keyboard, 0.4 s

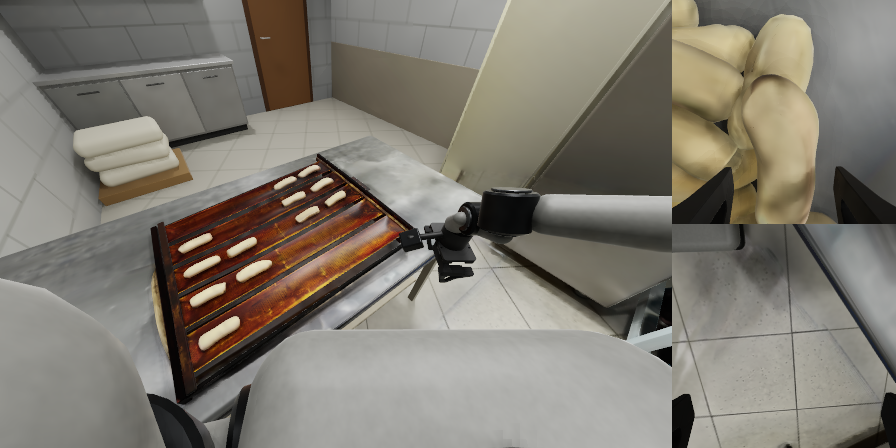R 250 446 297, 2 100 3, 1 -3 100, 89. L -527 495 -33, -8 96 26, 94 -1 34, 48. Base. Camera 568, 0 72 69, 100 0 0

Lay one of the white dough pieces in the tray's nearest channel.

L> a1 f11 w3
